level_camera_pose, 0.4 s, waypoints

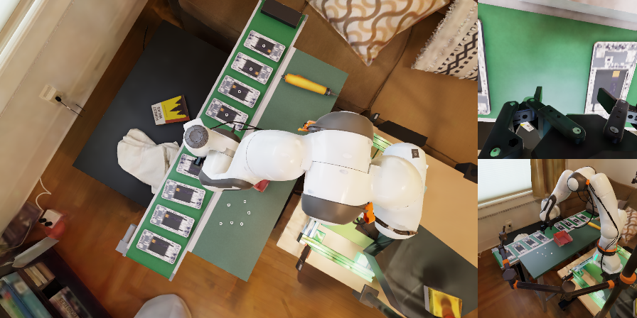R -129 1119 142, -2 100 0, -38 -1 -93, 89. Camera 1407, 0 100 10, 100 0 0
R468780285498600500462499407089

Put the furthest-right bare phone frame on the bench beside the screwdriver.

R461779274500600500465500406089
